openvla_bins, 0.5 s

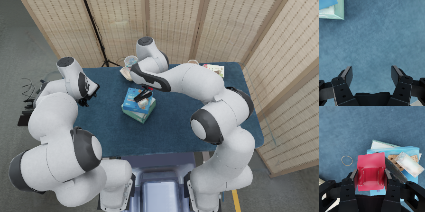R -69 -133 1107, -2 46 89, -30 84 -45, 40. L -390 -34 1064, -1 46 89, -47 78 -41, 62. Camera 1168, 1 -46 -89

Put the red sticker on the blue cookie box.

85 134 132 128 147 165 1 128 128 128 128 128 128 186
